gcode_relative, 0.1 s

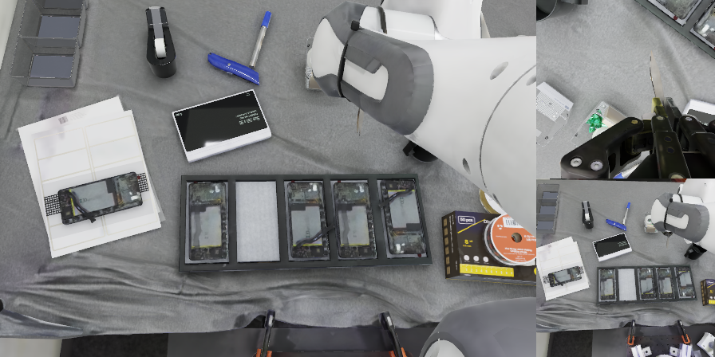R 556 -31 237, 9 1 -100, -54 84 -5, 7. Camera 154 182 899, 35 -7 -93, -1 -100 7

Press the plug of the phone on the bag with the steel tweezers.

G91 G1 X2.7 Y-14.6 Z-0.5 A0.2 B0.2 C2.0 S0.0
